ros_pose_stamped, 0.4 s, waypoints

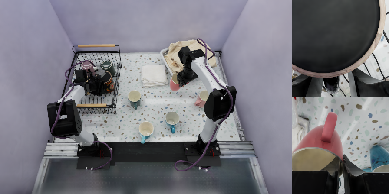R 337 -196 162, 12 -13 -98, -90 -43 -6, 7. L 364 302 75, 58 -34 -74, -48 -88 2, 39. Camera -183 2 957, 49 1 -87, -1 -100 -1
right_pose: {position: {x: 0.3372, y: -0.1958, z: 0.1617}, orientation: {x: 0.841, y: -0.534, z: 0.085, w: 0.021}}
right_gripper: {position: 0.0070}
left_pose: {position: {x: 0.3637, y: 0.3019, z: 0.0752}, orientation: {x: 0.905, y: -0.227, z: 0.346, w: 0.100}}
left_gripper: {position: 0.0392}

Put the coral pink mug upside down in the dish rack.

right_pose: {position: {x: 0.3137, y: -0.1795, z: 0.2182}, orientation: {x: 0.863, y: -0.479, z: 0.102, w: -0.127}}
right_gripper: {position: 0.0000}
left_pose: {position: {x: 0.3341, y: 0.3004, z: 0.1224}, orientation: {x: 0.918, y: -0.173, z: 0.327, w: 0.145}}
left_gripper: {position: 0.0858}
